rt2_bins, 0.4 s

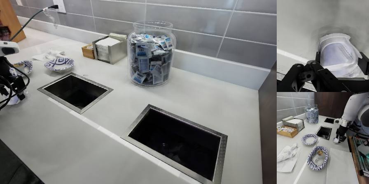R 320 54 23, 0 0 -100, -43 90 0, 66. Camera 233 -598 389, 66 45 -60, 58 -82 1

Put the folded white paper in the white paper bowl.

0 162 141 164 128 129 169 93
